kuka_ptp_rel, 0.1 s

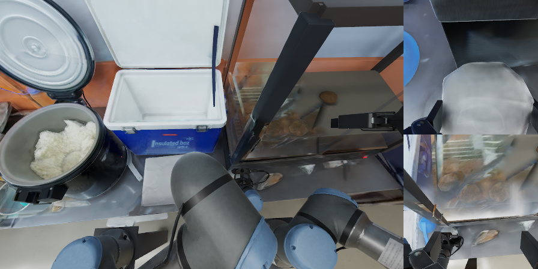R joints -52 -34 -113 -99 74 36, 261 -365 613, 49 2 -87, -3 -100 -4, 88. L joints -149 -144 -115 5 115 -55, 284 -210 19, 50 -1 -87, -2 -100 0, 88. Camera 71 -1 942, 47 -5 -88, -5 -100 3

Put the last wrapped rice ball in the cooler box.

L: PTP_REL {A1 -0.05, A2 -0.08, A3 0.09, A4 -0.19, A5 0.07, A6 -0.27}
L: GRIP(62.6)
